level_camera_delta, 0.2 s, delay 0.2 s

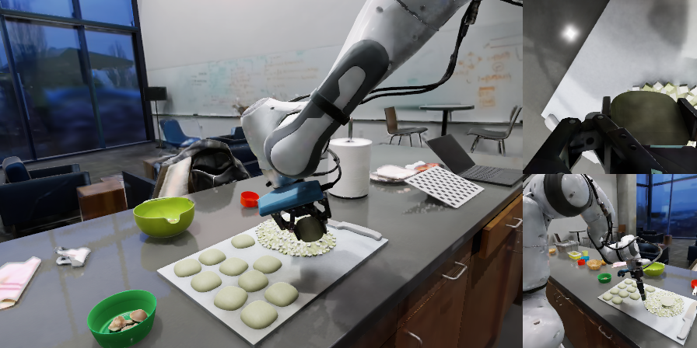R 110 344 706, 37 91 17, -92 33 21, 65. Camera 429, -1 26 97, 100 4 0

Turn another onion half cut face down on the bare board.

R489505494538522498483
